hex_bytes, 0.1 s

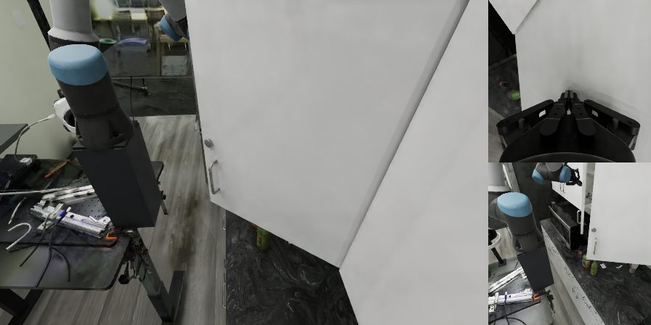R 39 252 890, 74 63 -22, 53 -75 -39, 1. Camera 1037, 0 64 77, 100 0 0

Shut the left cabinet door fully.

7F98308338187E9803FFE
